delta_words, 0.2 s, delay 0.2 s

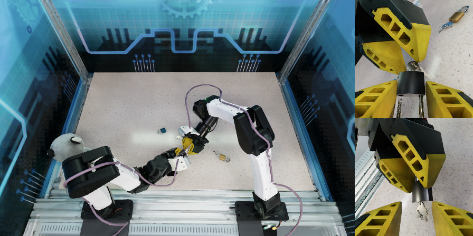R 41 858 401, -56 61 -57, -49 31 81, 33. L 7 865 381, 62 40 67, 40 57 -71, 32. Camera 938, -1 83 55, 100 1 0

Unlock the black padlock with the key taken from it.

R right 27 up 9 away 10 tipaway 4 cw 1 tipleft 4 open 1 L left 13 down 8 near 7 tipnear 11 cw 10 tipright 4 close 6
